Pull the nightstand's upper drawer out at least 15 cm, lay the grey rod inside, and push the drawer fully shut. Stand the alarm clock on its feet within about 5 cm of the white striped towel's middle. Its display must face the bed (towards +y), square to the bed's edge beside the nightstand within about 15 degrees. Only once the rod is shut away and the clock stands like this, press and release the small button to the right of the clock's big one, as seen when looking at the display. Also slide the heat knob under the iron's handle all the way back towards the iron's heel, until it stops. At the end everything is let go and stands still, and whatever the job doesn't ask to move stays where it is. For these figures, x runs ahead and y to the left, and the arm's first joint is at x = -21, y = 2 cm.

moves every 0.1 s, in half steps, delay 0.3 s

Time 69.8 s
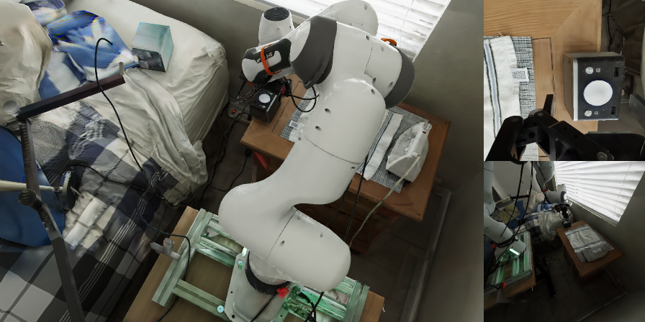C564 R525769441500600497412501548086e548628356

R496510529506494500500
R498510527506496500500
R500510524504496498500
R506510521504498498500
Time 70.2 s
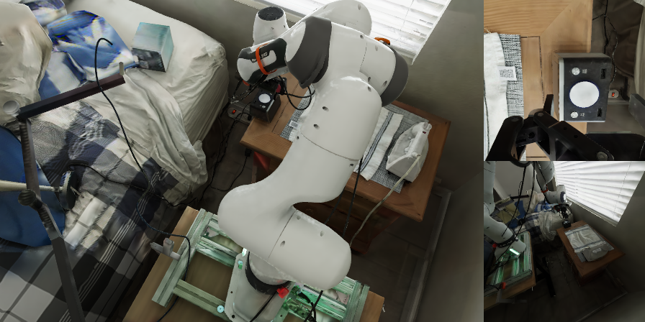C564 R521770443499600498411500545086e547630358

R508508518
R512506516
R512506516
R512504516
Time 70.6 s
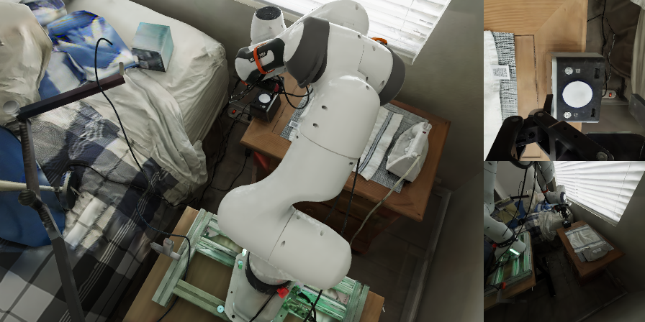C564 R519770444499600498410500544086e546631358

R511504515
R505504512
R501504508
R499502504
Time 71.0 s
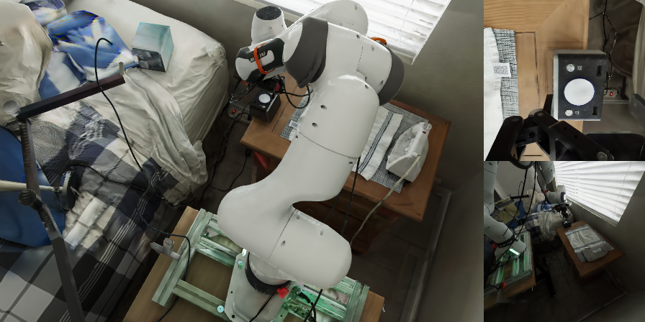C564 R520771445500600498410500544086e546631359

hold
hold
hold
hold
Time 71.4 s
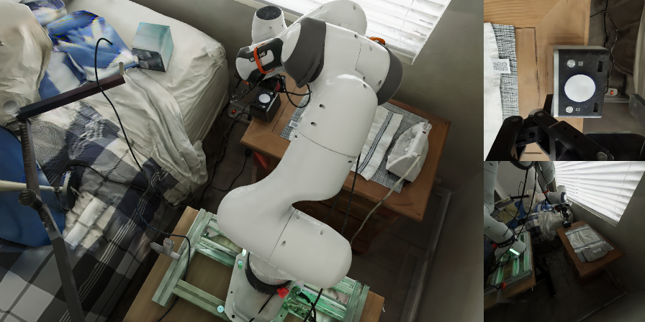C564 R521771446500600499410501544086e545632359

hold
hold
R507508492501504498500
R513514488501508498500
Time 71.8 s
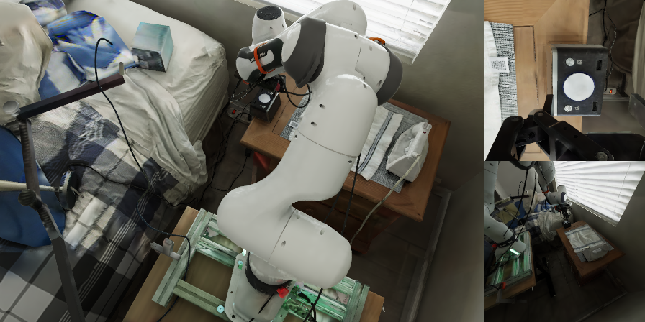C564 R521771447500600500410500544086e546632359

R513522485501508498500
R509526487501508498500
R504532490
R501536493
R502542494
R503544497
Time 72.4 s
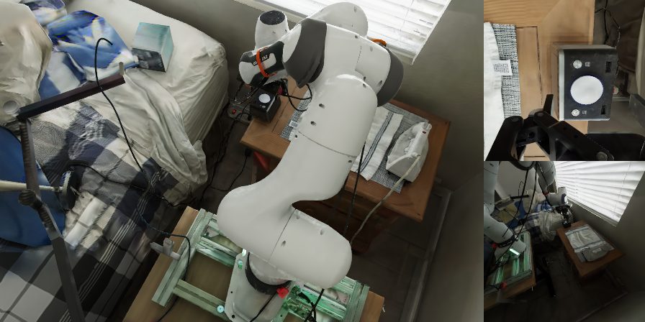C564 R523774446499600500411499545086e546633360

R503546500
R505546504
R503532508
R502520510
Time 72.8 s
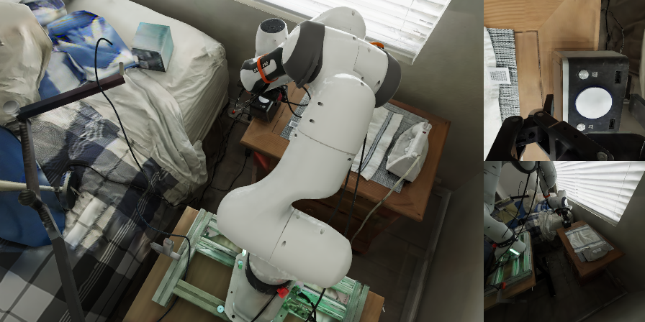C564 R523780444499600500411499546086e546636361

R501508511
R501502511
R501500508
R502500507
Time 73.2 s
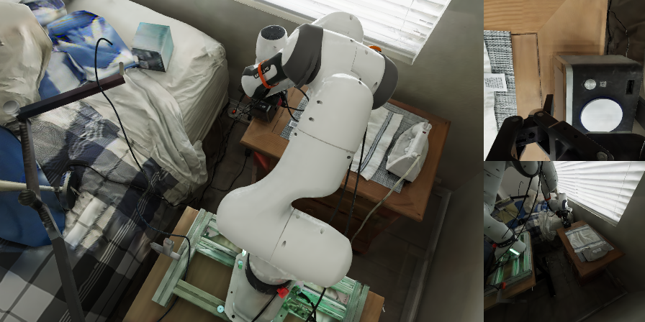C564 R523785443499600500411499546086e546639363

R500502506500502497460
R500502503498502499460
R502502501498500499460
R501502498498500499460
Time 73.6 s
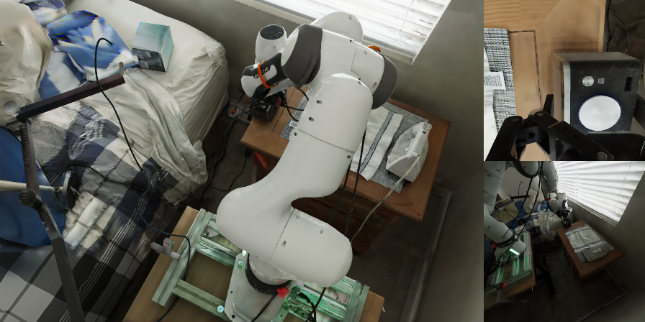C564 R523785444500600501411499546085e546639363

R503502497498500499460
R503502497498500499460
hold
hold
